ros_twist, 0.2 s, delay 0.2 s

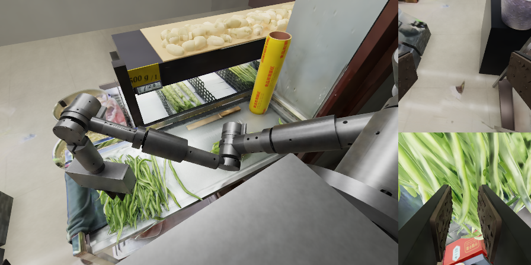R 415 53 91, 0 0 -100, -65 -76 -1, 20. L 438 456 -15, 79 3 -61, 2 -100 -2, 78. Base. Head -32 49. Camera 74 -32 661, 56 -35 -75, -53 -85 0

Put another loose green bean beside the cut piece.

right_twist: {linear: {x: 0.001, y: -0.007, z: -0.005}, angular: {x: -0.01, y: 0.00, z: 0.01}}
right_gripper: {position: 0.020}
left_twist: {linear: {x: 0.000, y: 0.000, z: 0.000}, angular: {x: 0.00, y: 0.00, z: 0.00}}
left_gripper: {position: 0.078}
cmd_vel: {linear: {x: 0.000, y: 0.000}, angular: {z: 0.00}}
head: {pan: 0.00, tilt: 0.00}
